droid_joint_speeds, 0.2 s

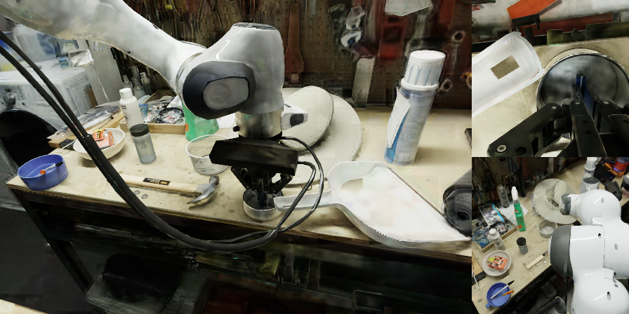R joints -42 31 -8 -100 3 132 -46, 425 -508 20, -5 -2 -100, 9 100 -3, 10. Camera -16 -611 441, 78 28 -56, 28 -96 -8

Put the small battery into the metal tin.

[0.00, -0.01, 0.01, -0.01, 0.01, 0.01, 0.00, 0.97]
